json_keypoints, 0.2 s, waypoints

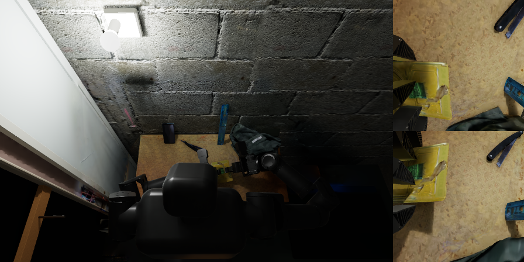R 314 -202 73, 18 36 -92, 24 -92 -31, 29. L 296 -122 67, 30 -33 -90, 8 -93 37, 29. Camera -111 -20 1317, 48 0 -88, -1 -100 -1
{"right": {"points": [292.4, -244.9, 182.6, 308.3, -179.0, 80.6, 320.2, -224.4, 65.1]}, "left": {"points": [260.9, -82.8, 174.9, 298.2, -144.9, 76.2, 294.5, -99.7, 58.4]}}

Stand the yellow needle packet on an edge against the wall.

{"right": {"points": [294.5, -226.5, 191.3, 319.3, -157.9, 93.1, 332.2, -201.5, 77.6]}, "left": {"points": [268.4, -73.3, 183.5, 313.1, -136.0, 88.5, 312.3, -91.8, 70.8]}}
